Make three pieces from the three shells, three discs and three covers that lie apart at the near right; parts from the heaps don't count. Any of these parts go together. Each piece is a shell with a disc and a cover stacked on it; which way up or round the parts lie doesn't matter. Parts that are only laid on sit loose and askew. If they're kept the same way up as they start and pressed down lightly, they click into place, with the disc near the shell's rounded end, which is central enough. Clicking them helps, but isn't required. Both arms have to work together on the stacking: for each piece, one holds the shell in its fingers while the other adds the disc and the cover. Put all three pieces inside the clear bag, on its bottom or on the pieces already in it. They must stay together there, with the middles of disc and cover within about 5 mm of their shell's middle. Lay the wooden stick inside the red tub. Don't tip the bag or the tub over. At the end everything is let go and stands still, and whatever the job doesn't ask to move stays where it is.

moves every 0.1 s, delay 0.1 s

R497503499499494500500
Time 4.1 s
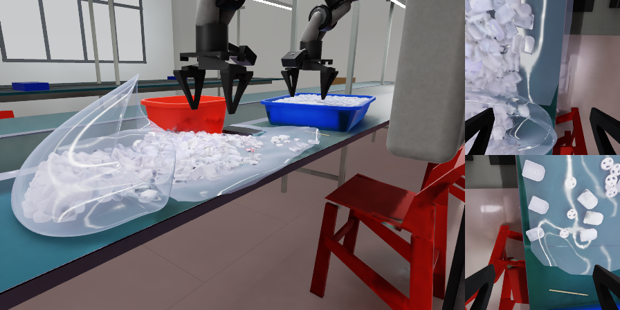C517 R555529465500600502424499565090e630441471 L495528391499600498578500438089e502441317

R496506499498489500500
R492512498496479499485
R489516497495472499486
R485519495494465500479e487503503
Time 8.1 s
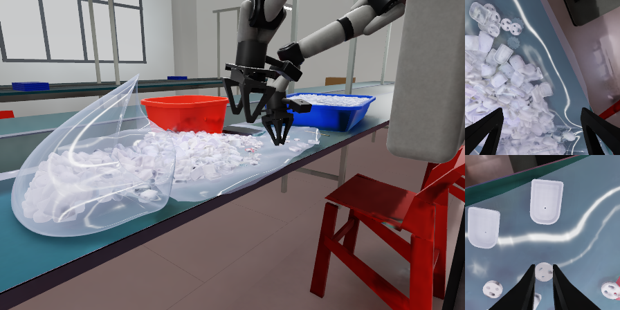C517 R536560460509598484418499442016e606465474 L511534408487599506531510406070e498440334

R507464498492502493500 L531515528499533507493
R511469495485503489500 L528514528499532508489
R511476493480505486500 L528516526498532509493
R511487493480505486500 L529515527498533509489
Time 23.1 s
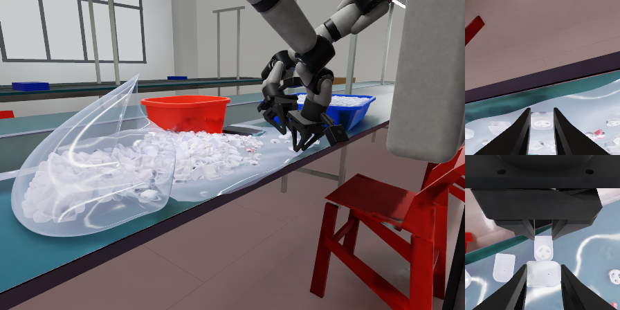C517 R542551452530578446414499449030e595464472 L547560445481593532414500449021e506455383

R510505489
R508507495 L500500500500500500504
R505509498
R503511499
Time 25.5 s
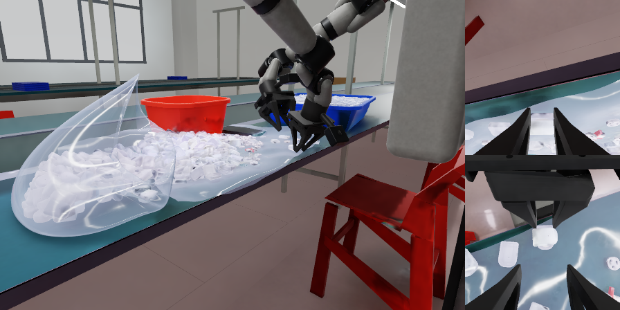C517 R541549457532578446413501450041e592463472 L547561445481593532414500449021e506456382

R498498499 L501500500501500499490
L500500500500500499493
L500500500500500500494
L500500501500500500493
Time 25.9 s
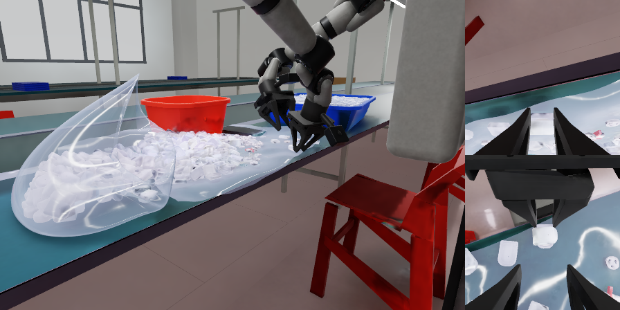C517 R540549457531578446413500450041e591463471 L547561445481593532414500449021e505456381

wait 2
L499491500
L499482499
L488474489497499498490
L473473478494498497490
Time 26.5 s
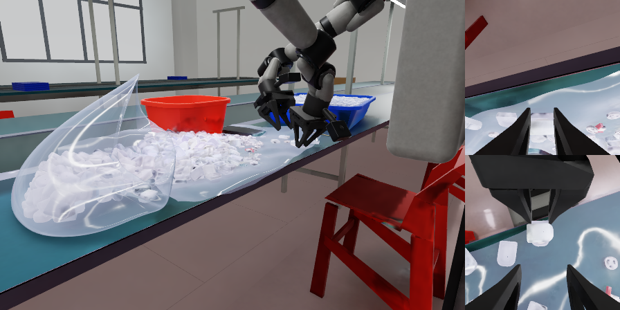C517 R540549457531578446414500450041e591462471 L548555444483593532413501450021e504451378

R501500502502498501500e495492498 L457477466491496495504
R502500504503497503500e496489499 L452480461490495494500
R500498508506495505500 L450481458489495493490
R501498511508494506500 L451480458489495493490
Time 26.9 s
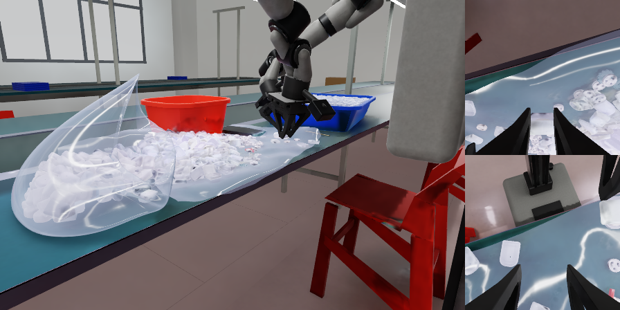C517 R540549458530581450415499447041e590460471 L531548428491598517416501446021e501438365

R504499512509491508494 L451479460490495493490
R508501517511490509494 L450480460490495494504
R508500519512490510493 L448481459490495494500
R507498519512490510500 L450481459491495494490
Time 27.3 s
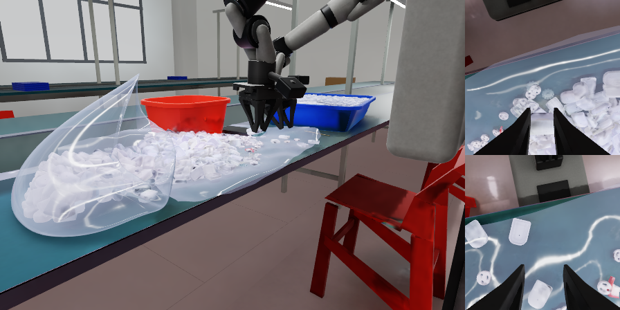C517 R541549462526590464423497436034e593456472 L516541413500600503418501443021e501429353

R506499518511492509500 L450483458492495495490
R505499517510493508500 L451485457493496496490
R504501513509494507495 L451489457496497497504
R503502511507495506495 L449492456497498498500
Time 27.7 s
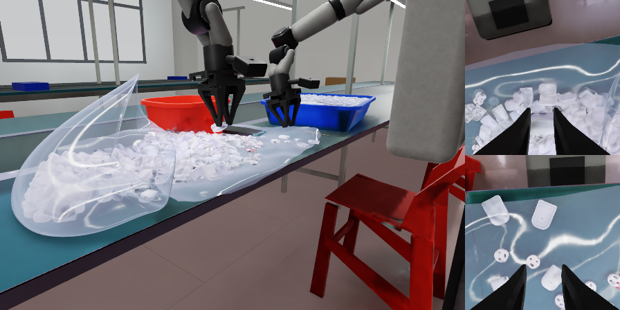C517 R544549468519596480433498426031e599452474 L498536396508599492421501439021e502425345

R502506509505497504500 L452496456498498499490
R502509508504498503500 L456499459e498508478
R500512503 L467501465500499500504e498509481
R499512501 L472502469
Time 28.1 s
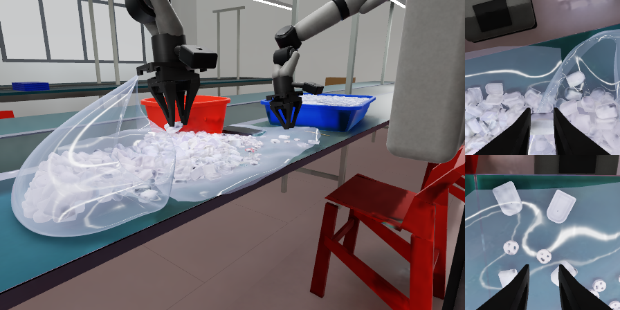C517 R545552471515598487437500422026e602452474 L479533381508599491421501439021e502426338

R498510501 L482502477499499499490
R497508502 L486501484
R496504502 L493500493500500500504
R496501502 L497500496
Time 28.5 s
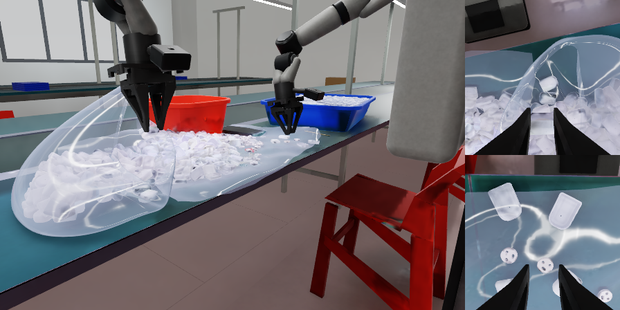C517 R545555471515598487437500422026e602454474 L472534373509599490421501438021e502427335

R497500502 L499500498500500500490
R497500502
R498500501 L499500499500500500504
hold
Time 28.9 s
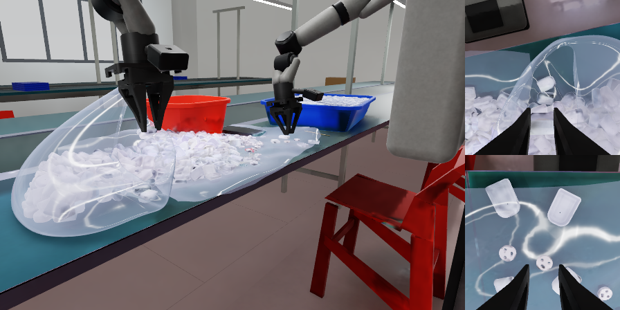C517 R545555471515598488437500423026e601454474 L472534372508599490421501438021e502427334

L500500500500500500490
hold
R499504500 L498508497500500500504
R499509501 L496517494
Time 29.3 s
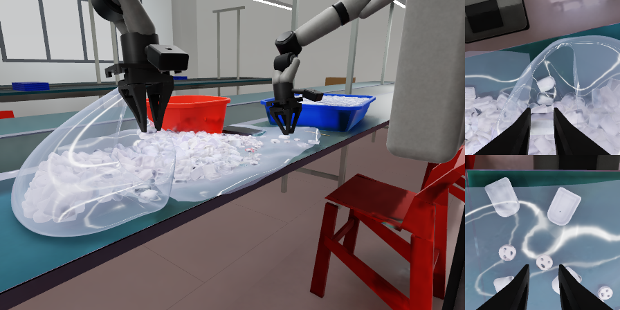C517 R544556471514598488437500423026e601455474 L472534372509599490421501439021e502428334

R499511500 L496530491500499499490
R499509500 L497537492
R499507500 L499534497500500500504
R499507500 L502528502
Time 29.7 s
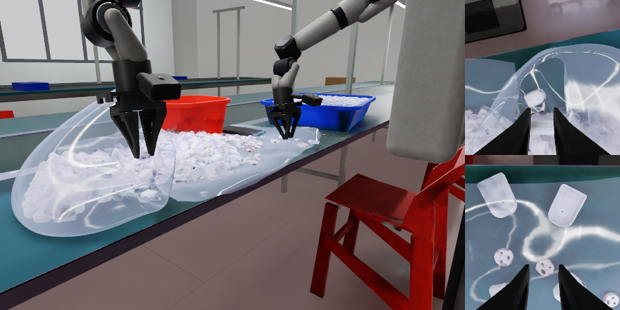C517 R544559471514598488437500423026e600457474 L470545368509599490422501437021e500434335

R500507499 L501520504500501500490
R500507499 L499516502
R499505499500500500485 L500509502500501500514
R499503500500501500485 L500504503500501500510
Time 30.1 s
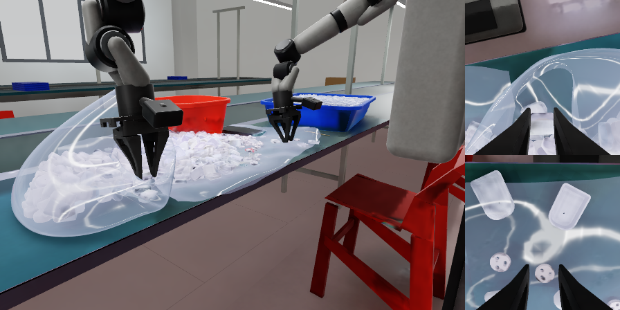C517 R544561472514598488437500423023e600458474 L470553368510599489422501437022e498438337

R498502498500501500491 L499500503501500501507
R499502498 L499500503
R499493498 L500491502
R499484498 L500482502
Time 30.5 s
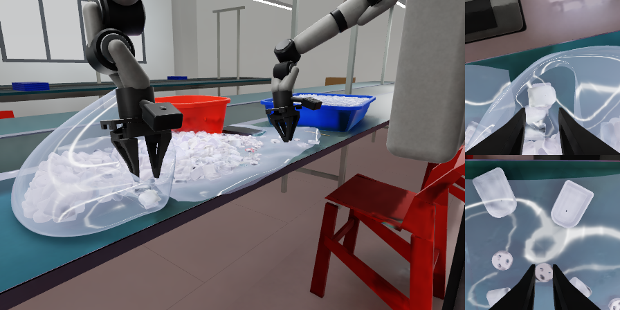C517 R544561472514598488436500423016e600458474 L470553368509599490422501438030e498438337

R503470496495505496506 L501464503
R508462496490512492500 L501451502500498501500
R514470495484519487500 L516462516502489504500
R517480494481524484500 L531479528504481507500
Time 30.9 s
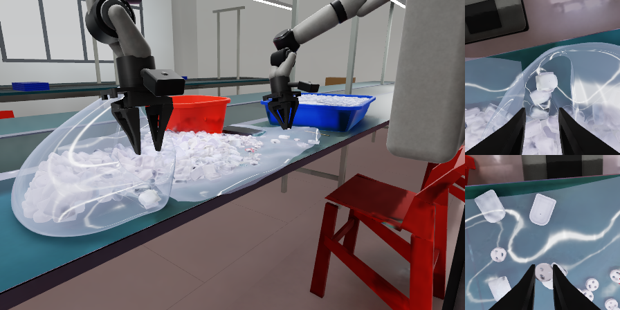C517 R544548468518594471424495435016e600453474 L471538371507599492426499433030e501430333

R516491492482521484500 L546495535506480506500
R510495488484516488500 L546500536506482506500
R505504490489511492500 L543502539506489506500
R507513493492507494500 L545504543505496506500
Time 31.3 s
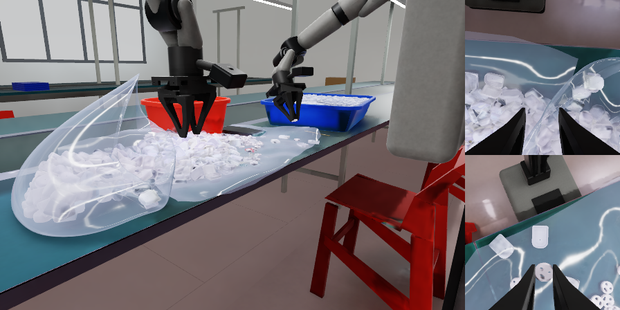C517 R548545466522582448410497457016e598454473 L488538385501600501442501418030e504426330

R506517495496503496500 L547508545505504505500
R502516496 L549509547505510504500
R498508498 L548511545504512504500
R498502498 L548512545504512504500
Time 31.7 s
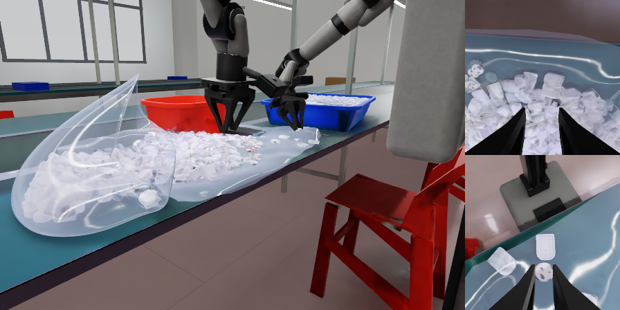C517 R550551465524578443408501462016e597459473 L504540403493599509439503421030e502428336

L548512547504513504500e488526537
L548510548505513505500e491528540
L549510547505512504500
L551511545504512504500
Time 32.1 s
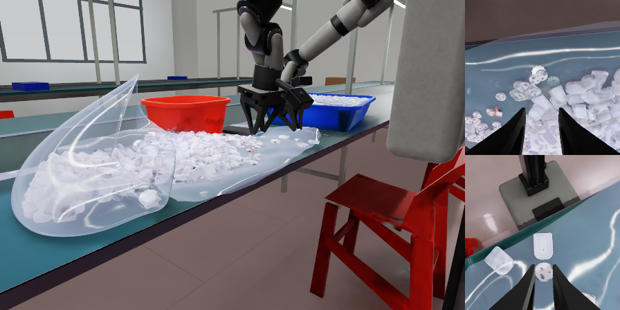C517 R550551465524578443408500462016e596460473 L521544422488598518427503432030e498437351

L549511548505513505500
L545510549505512505500
L544510545505511505500
L543508543505510505500
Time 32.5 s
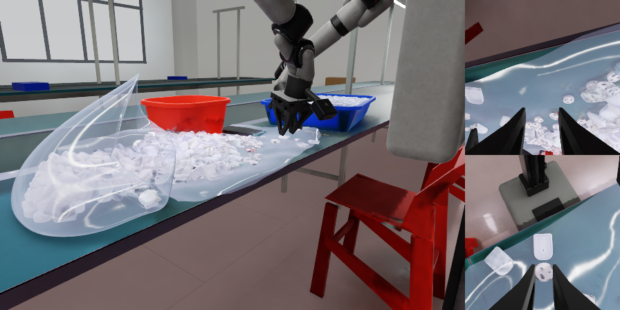C517 R550551465524578443408500461016e596460473 L539549441486595526416503446030e500448369

L537508535504509504500
L530506530503508503500
L518512518502505502500
L510517510
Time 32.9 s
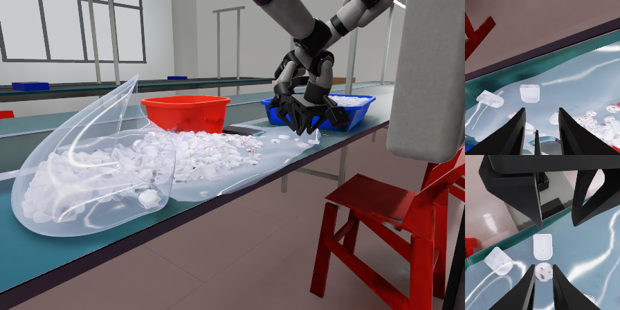C517 R550551465524578443408500461016e596460473 L552552454485593534410502456030e505456382

L506519502
L503518499
L503509499
L501503500
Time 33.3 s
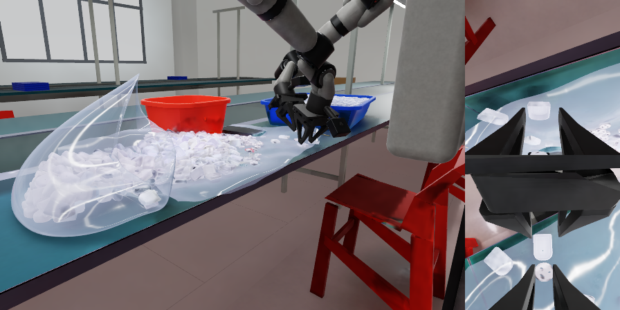C517 R550551465524578443408500461016e596460473 L553558456484593534410501457030e508460385

hold
hold
L502502501
L503504501
L503505500
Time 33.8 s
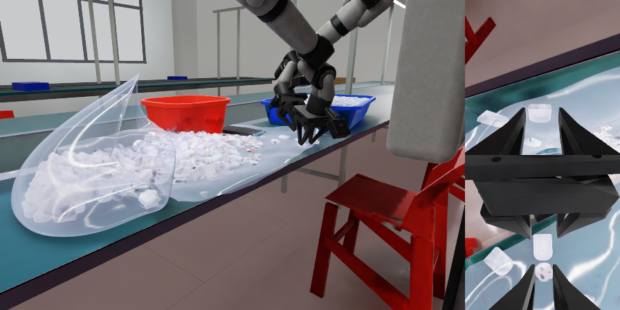C517 R550551465524578443408500461016e596460473 L553559456484593534410501457030e508461385

L502505499
L500504500
L500503500
L501502500500500501483
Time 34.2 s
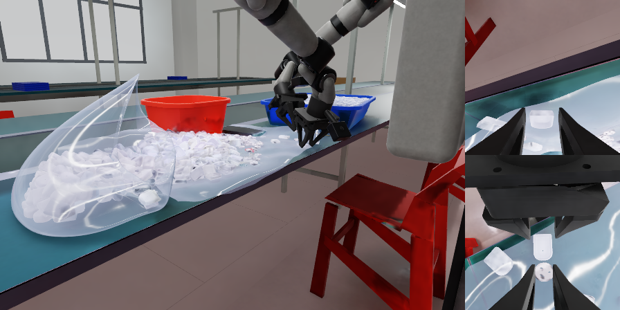C517 R550551465524578443408500461016e596460473 L553560456484593534410501457030e509462386

L502502500500500500483
L501501499500500500491
L499500499500500501493
L499500499500500500493
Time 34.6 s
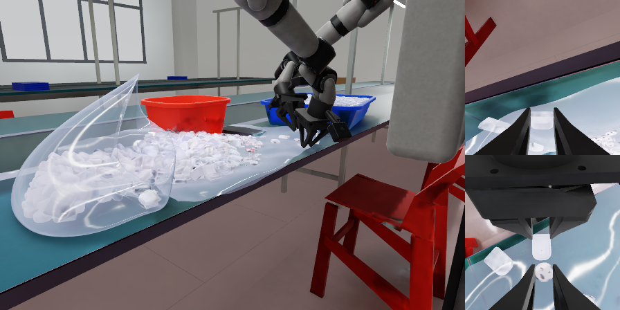C517 R550551465524578443408500461016e596460473 L554560456485593534410501457021e509462386

L499500499500500500493
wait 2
R503502496500499500500
R505505492500498500500
R508509488500497500500
R509511488500497500500
R507513494
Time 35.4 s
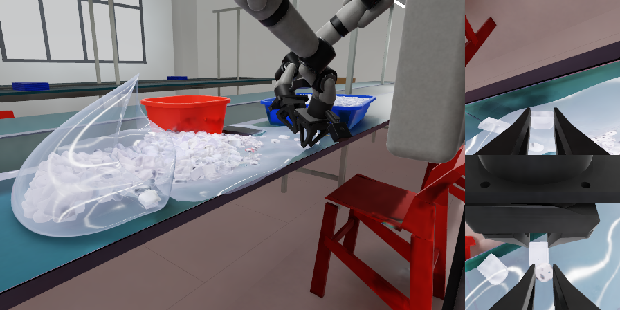C517 R550553461525579444410498457016e596460473 L554560456485593534410501457021e509462386

R506515499
R503513501
R499509500
R498504499500500500514
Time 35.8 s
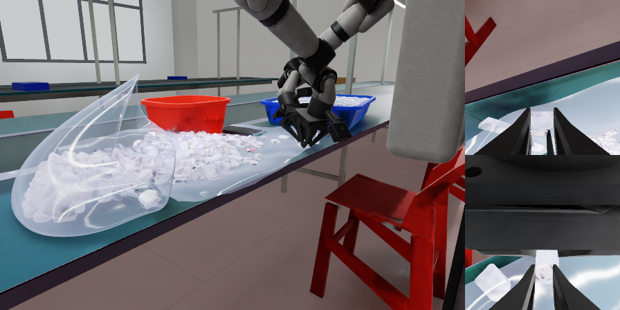C517 R553558460526579444410500457016e596463472 L554560456485593534410501457021e509462386

R500501500500500499510
R501497501500500499506
R501494501
R501492499500500500481
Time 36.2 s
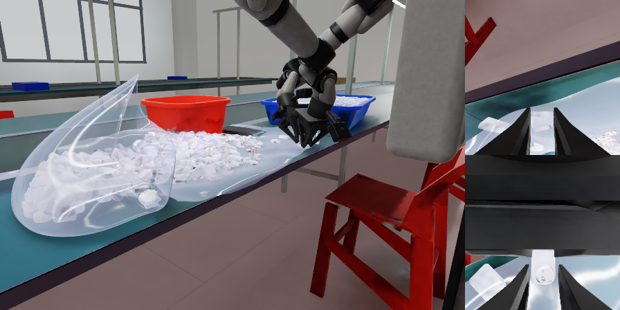C517 R552558460526578444410500457026e596463472 L554560456485593534410501457021e509463386

R503492497500500500481
R505496497500501499493
R505500498501502499506
R504503498500502499505
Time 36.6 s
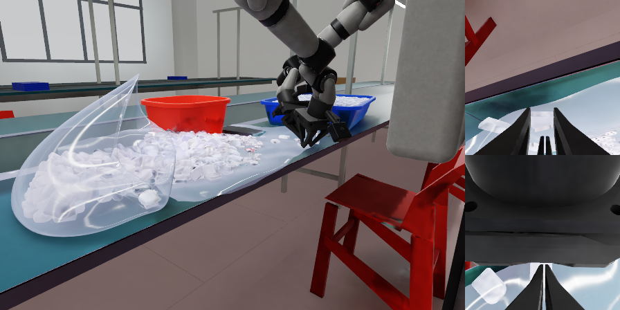C517 R552556458527578444410499456002e597461473 L554560456485593534410501457021e509463386

R503504500
R502506503
R502508504
R499508504
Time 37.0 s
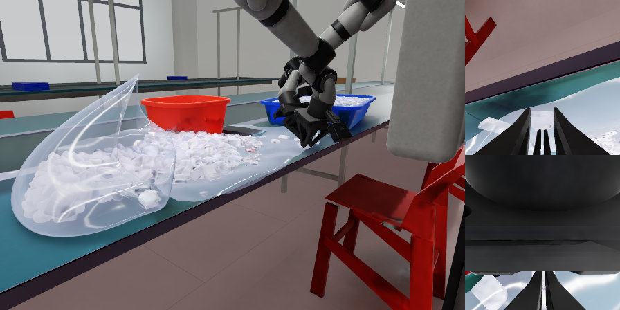C517 R553558458526578443409500457002e597462473 L554560456485593534410501457021e509463386

R498507503
R499507502
R501506502
R500496502
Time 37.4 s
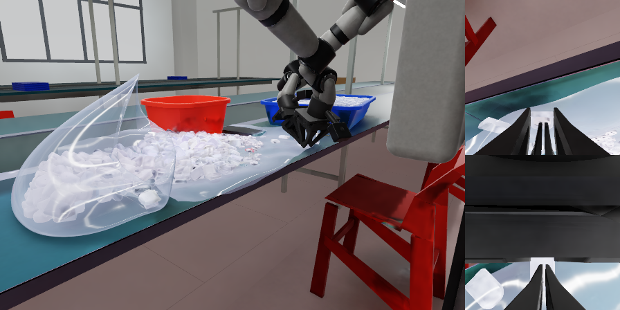C517 R552559459526578443410499457002e596464472 L554560456485593534410501457021e509463386

R500488503
R497481506501511499506
R493478509501521500506
R492485513502534499510
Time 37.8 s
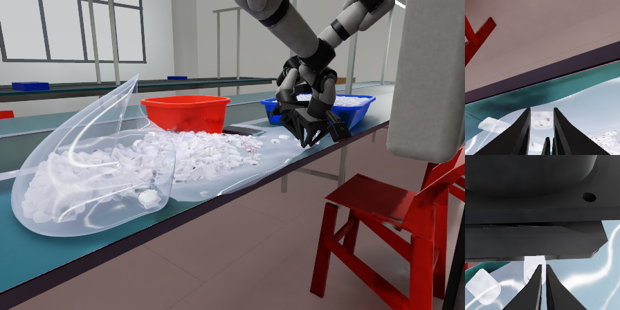C517 R550555459521578441407498464005e598460473 L554560456485593534410501457021e509462386

R490492514501541499509
R490495513500544499512
R490496512500544499508
R490495512500544499512
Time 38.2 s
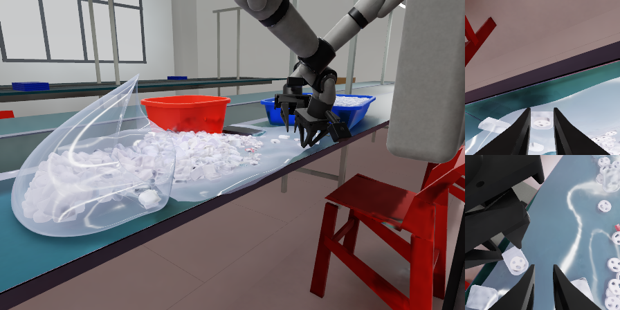C517 R544552463487578439402499520018e610452474 L554560456485593534410501457021e509462386

R488493513500544499508e531486497
R489494513500544499512e527490497
R490496512499544499508
R492498510499539499510
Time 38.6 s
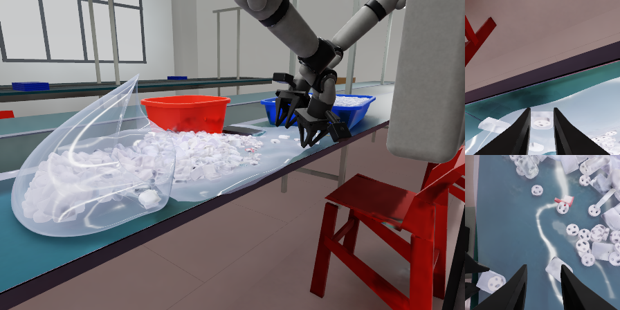C517 R537549467453578458432499574032e620447473 L554560456485593534410501457021e509462386

R495500506499533499506
R498502505499526499508
R499504504499521498505
R501510503499515498500
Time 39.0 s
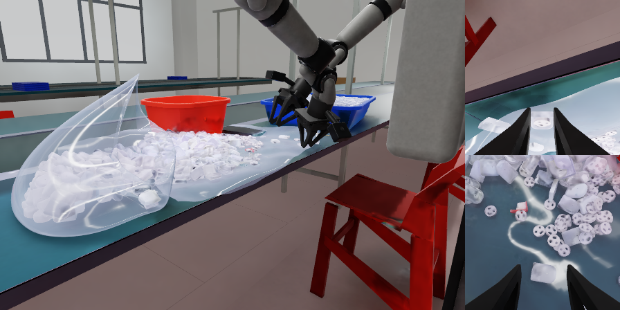C517 R533548470439577482470499595042e622447473 L554560456485593534410501457021e509462386

R501515501499510499500
R500516499499505500500
R499515499
R500509501
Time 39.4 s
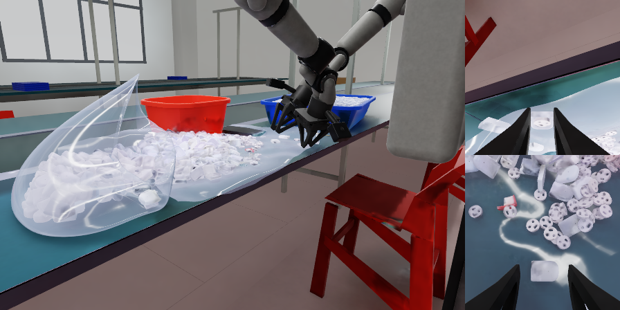C517 R534554470438578488482500598044e621451473 L554560456485593534410501457021e509462386

R499503502
R499499502
R499499502
R499500502
R499499502
hold
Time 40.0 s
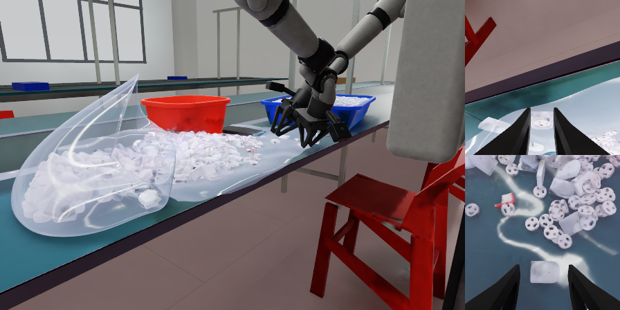C517 R534555470438578488482501598044e621452473 L554560456485593534410501457021e509462386

hold
hold
R500504500
R500508501
R500510500500501499500
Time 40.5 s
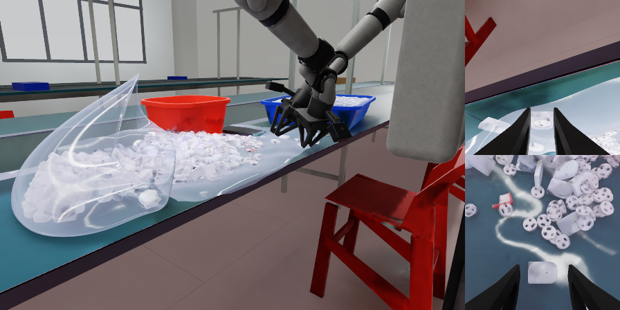C517 R534556471438578489482500598044e620453473 L554560456485593534410501457021e509462386

R500509498
R499507498
R500508500
R501508500
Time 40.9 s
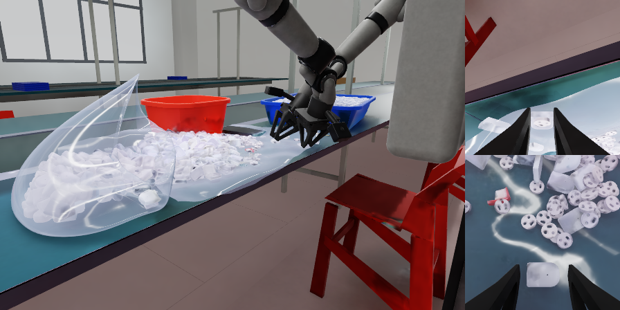C517 R534559471439578489483500599044e619455474 L554560456485593534410501457021e509462386

R500507499
R500504499500500501480
R499502499500500501480
R501502498500500500490
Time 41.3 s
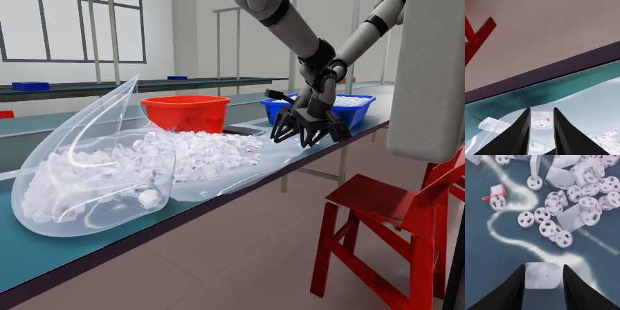C517 R534560471438578490483500599030e619456474 L554560456485593534410501457021e509462386

R501501499500500499494
R501493499500500499494
R500484498500500500494
R503474497500490500504
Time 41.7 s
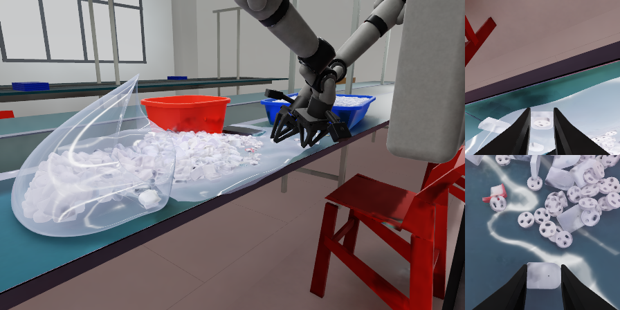C517 R533559471438578489483500599030e619455473 L554560456485593534410501457021e509462386

R509470499500482499500
R515476500501470498500
R515481497501461500500
R518490497501457499500
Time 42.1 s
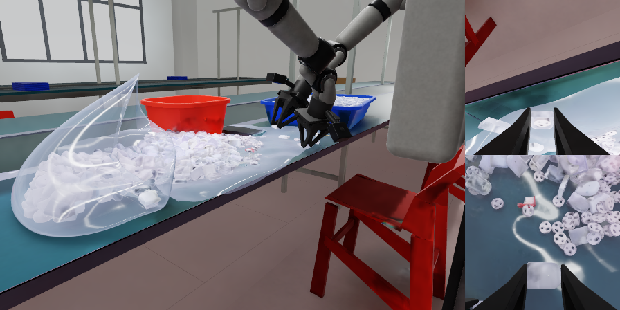C517 R535548468447577465445499584030e621447473 L554560456485593534410501457021e509462386

R518494497501457499500
R514494496501456500500
R510494493500455500500
R512497493500455499500e479520505
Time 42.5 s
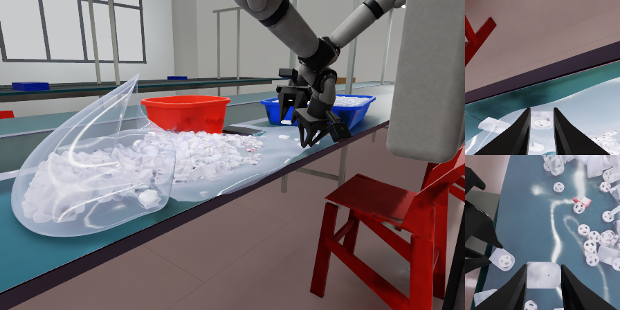C517 R542546468472578444410499543030e617447474 L554560456485593534410501457021e509462386

R514499492500456499500e478523504
R514502491499462499500
R513504493499466498500
R508504495500473499500
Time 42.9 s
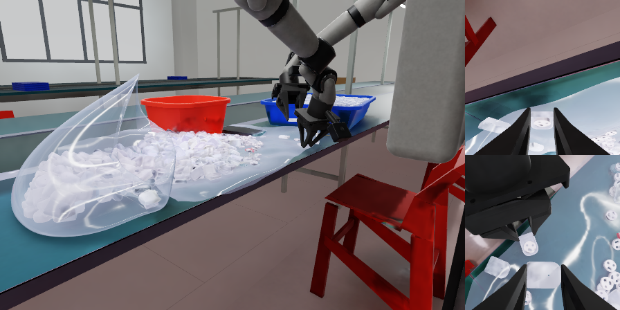C517 R548545466508578438401499486030e609455475 L554560456485593534410501457021e509462386

R504503496500479500500
R504508497500485500500
R505514498500489499500
R503516498500495499500
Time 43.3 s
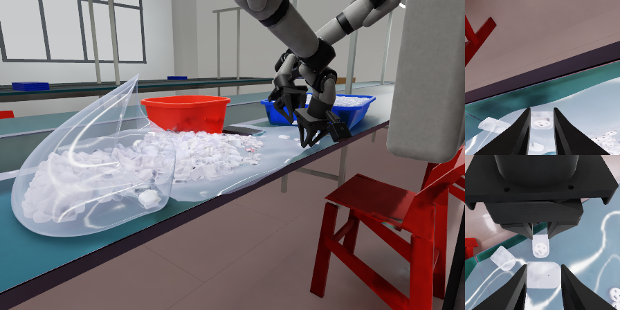C517 R549547465524579443408499460030e602460474 L554560456485593534410501457021e509462386

R501515498
R501508499e492502498
R500503499e493498498
hold
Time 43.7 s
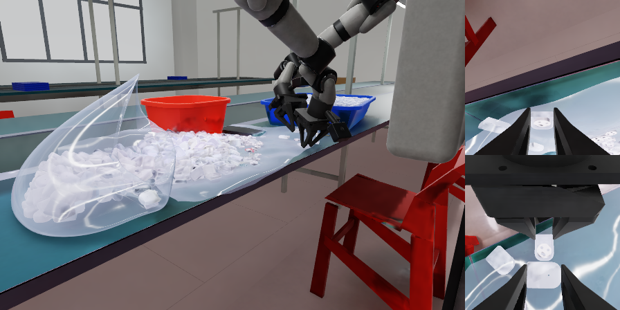C517 R551552465527578444409500458030e599463474 L554560456485593534410501457021e509462386

R498498500
hold
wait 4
R503501494
R505502489
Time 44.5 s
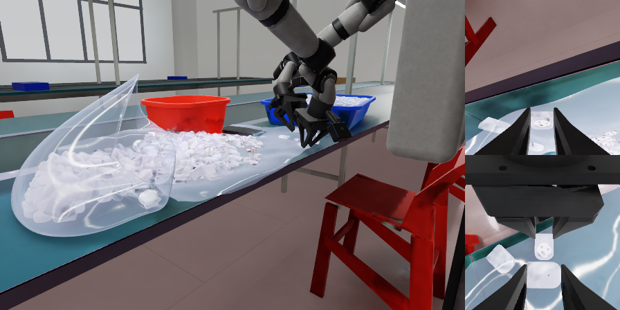C517 R550551464526578444410499457030e599462473 L554560456485593534410501457021e509462386

R507503486
R510504489
R508507494
R505509498
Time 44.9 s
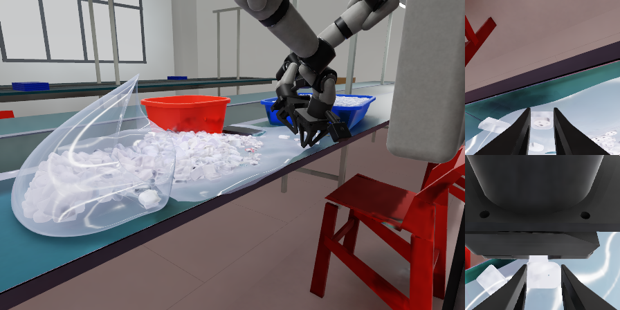C517 R551552459526578443410499457030e601461474 L554560456485593534410501457021e509462386

R503511501
R503513500
R503513500 L500500500500500500509
R503512500
